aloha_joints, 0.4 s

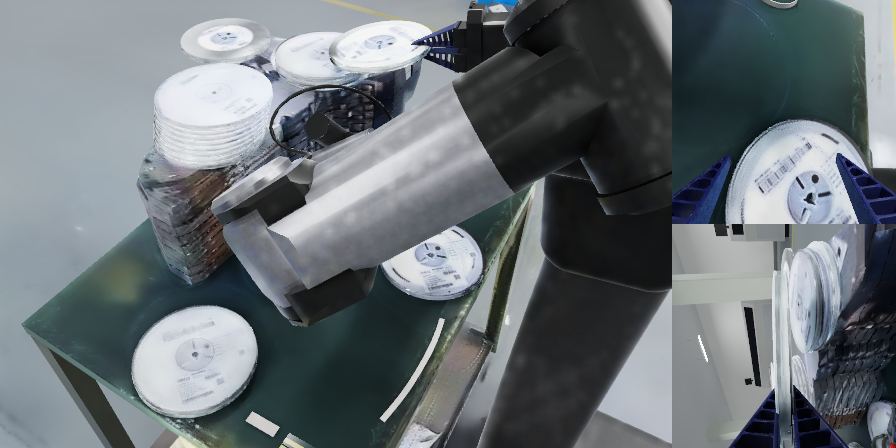R joints 43 -27 5 -140 -75 4 -55, 319 -232 274, 98 15 -16, -16 -3 -99, 11. L joints -52 37 -78 -94 82 34 110, 238 -79 60, -12 -69 -71, -94 -15 31, 91. Camera -21 601 733, 37 -61 -70, -86 -51 -1
[-0.913, 0.652, -1.366, -1.643, 1.433, 0.588, 1.914, 0.88, 0.753, -0.470, 0.080, -2.442, -1.313, 0.062, -0.956, 0.11]

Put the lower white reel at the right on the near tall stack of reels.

[-0.913, 0.653, -1.366, -1.643, 1.433, 0.588, 1.914, 0.87, 0.260, -0.090, -0.141, -2.234, -0.827, 0.543, -0.624, 0.00]
